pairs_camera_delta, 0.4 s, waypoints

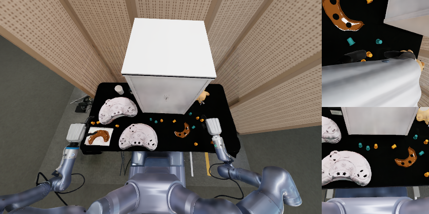R 312 107 711, -26 -7 96, -13 -99 -11, 35, tips 5 99 113, -7 130 139, -14 88 86, -30 82 72, -47 87 67. L -455 125 649, 31 -12 94, -12 -99 -9, 94, tips -15 83 138, -11 163 139, 8 84 88, 24 83 75, 41 91 65. Camera 901, 2 -37 -93

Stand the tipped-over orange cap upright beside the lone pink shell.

R: position x=-98 y=-15 z=+82 rotation rx=-9.5 ry=+16.0 rz=-16.8 grip=-1
